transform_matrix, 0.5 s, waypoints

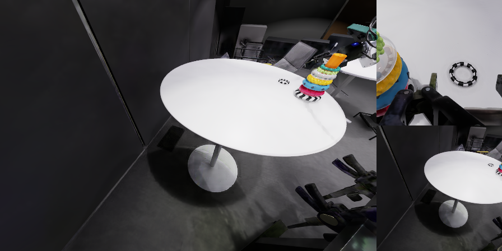R 662 -364 95, 50 66 -56, 81 -59 2, 78. Camera 351 492 328, 62 -30 -73, -43 -90 1
matrix: 0.317 0.806 0.499 0.662 0.460 -0.591 0.663 -0.364 0.829 0.020 -0.558 0.095; gripper: 0.078

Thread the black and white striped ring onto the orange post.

matrix: 0.386 0.737 0.555 0.691 0.423 -0.676 0.603 -0.348 0.820 0.002 -0.573 0.046
